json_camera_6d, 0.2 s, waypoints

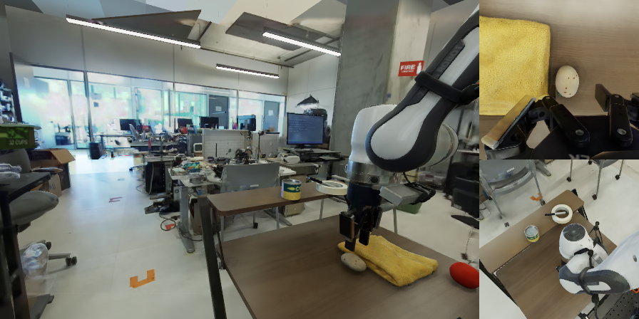R 304 218 510, -4 99 15, -87 4 -49, 58. Camera 368, 3 -98 -17
{"arm": {"position": [0.304, 0.218, 0.510], "rotation": [0.485, 0.156, -0.860, -0.873, 0.038, -0.485], "gripper": 0.058}}

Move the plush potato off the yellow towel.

{"arm": {"position": [0.304, 0.217, 0.517], "rotation": [0.480, 0.166, -0.861, -0.877, 0.057, -0.478], "gripper": 0.058}}
